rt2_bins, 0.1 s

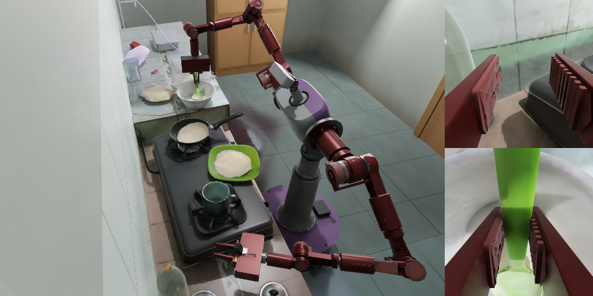R 401 -602 322, -1 -9 -100, -99 13 0, 16. L 537 456 212, 89 -46 -6, -46 -89 -4, 34. Camera 676 1029 1237, -19 -72 -66, -97 26 0

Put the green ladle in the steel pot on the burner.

0 129 132 145 126 128 137 255 128 128 128 128 128 128 161
